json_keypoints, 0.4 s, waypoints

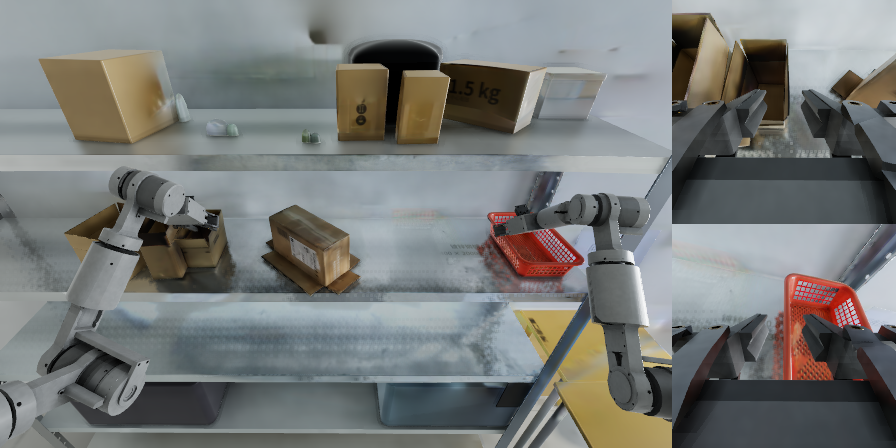R 867 -500 119, 75 -13 -65, 0 -98 21, 40. L 838 371 151, 69 1 -73, 2 -100 0, 40. Base. Camera 100 1 652, 83 0 -55, 0 -100 0
{"right": {"points": [777.8, -483.8, 197.4, 867.4, -470.7, 113.1, 867.6, -529.2, 125.5]}, "left": {"points": [755.6, 369.1, 238.9, 838.4, 340.7, 151.5, 837.2, 400.6, 151.5]}, "base": [0.0, 0.0, 0.000]}

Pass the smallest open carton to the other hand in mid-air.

{"right": {"points": [777.7, -483.6, 197.2, 867.4, -470.4, 113.0, 867.6, -529.5, 125.5]}, "left": {"points": [812.5, 362.9, 167.5, 894.4, 333.7, 79.4, 893.7, 394.5, 79.5]}}
